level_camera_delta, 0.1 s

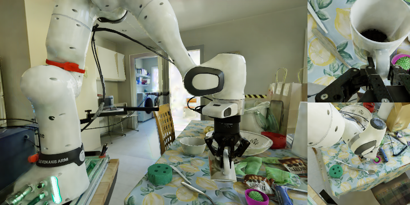R 224 247 470, 0 100 4, 98 1 -18, 17. Camera 355, 0 8 100, 100 4 0

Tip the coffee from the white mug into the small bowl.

R502484504474501504483
